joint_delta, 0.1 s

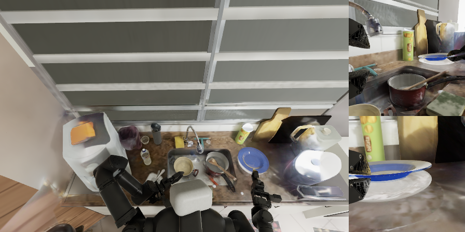R joints 42 -28 -28 -118 -131 -7 -10, 390 -533 194, 91 -23 -34, -33 9 -94, 4. L joints 62 143 16 -151 8 43 53, 333 10 290, 55 -80 -23, -13 19 -97, 35. Camera -40 46 1378, 63 1 -77, 0 -100 -2

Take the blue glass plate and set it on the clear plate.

R496500503507501500506496 L500500500500500500500501
